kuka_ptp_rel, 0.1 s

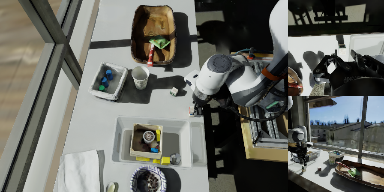R joints 7 2 9 -162 -3 164 20, 351 107 74, -1 0 -100, 4 100 0, 57. Camera 560 485 904, 3 -46 -89, -100 -7 0

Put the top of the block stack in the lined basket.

PTP_REL {A1 0.09, A2 0.64, A3 -0.21, A4 0.10, A5 -0.52, A6 0.53, A7 0.38}
GRIP(57.7)
